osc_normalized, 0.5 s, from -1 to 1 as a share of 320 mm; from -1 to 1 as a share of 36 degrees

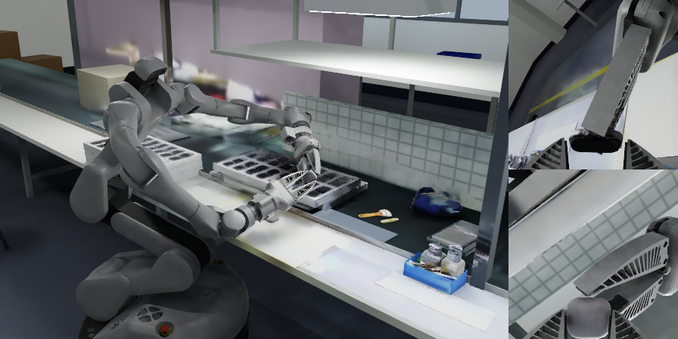R 575 17 169, 49 85 21, -75 28 60, 35. L 581 45 170, 39 -84 -37, -62 6 -78, 47. Camera 974 -1606 810, -32 88 -34, 94 34 0

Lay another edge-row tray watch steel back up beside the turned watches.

[-0.017, -0.033, -0.006, -0.096, 0.005, 0.027, 0.51, 0.004, 0.010, 0.003, 0.106, -0.089, -0.039, 0.08]
